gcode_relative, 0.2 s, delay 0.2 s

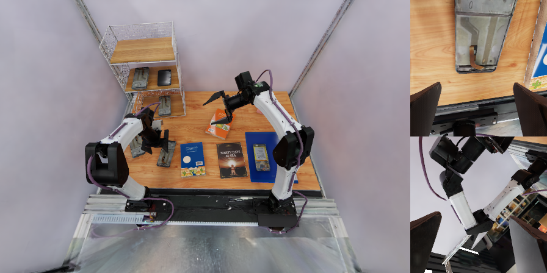R 341 2 299, -6 87 -49, -68 -39 -62, 83. L 257 271 86, 5 -16 -99, 0 -99 16, 84. Camera -114 11 864, 51 2 -86, 2 -100 -1

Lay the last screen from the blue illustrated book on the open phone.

T1 G91 G1 X0.0 Y0.0 Z0.0 A0.0 B0.0 C0.0 S84.0
T2 G91 G1 X-0.8 Y-0.1 Z-0.4 A-0.2 B0.3 C-0.1 S84.0
